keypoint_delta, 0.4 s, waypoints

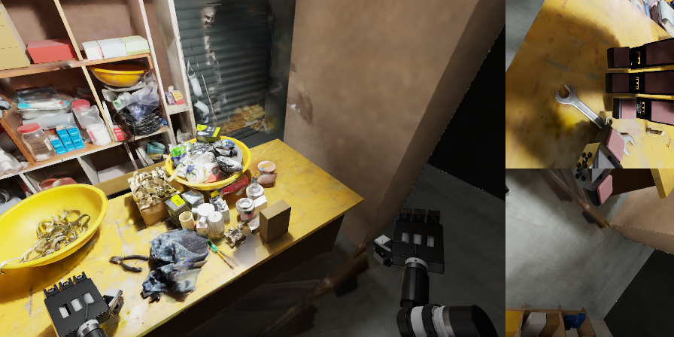R 458 671 418, -21 62 76, 97 6 21, 117, tips -37 85 167, 69 210 227, 67 239 202, 64 257 170. L -498 804 309, 5 60 80, 99 -13 4, 19, tips -20 -100 155, -25 -117 137, -39 -135 112, -39 -154 87. Base. Camera 816, 0 62 78, 100 0 0

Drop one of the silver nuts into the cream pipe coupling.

R500500500t499500499i499500500m499500500r499500500 L504500499494500501503499501t500500500i500500500m500500500r500500500
